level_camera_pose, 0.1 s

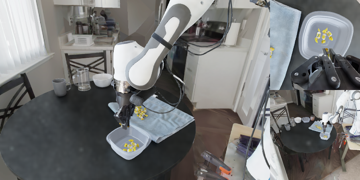R -29 439 611, 1 100 -2, -48 -1 -87, 14. Camera 550, 1 41 91, 100 -2 0
R493610403501600498452499413014

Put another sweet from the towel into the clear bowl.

R490621395500600501449501414000
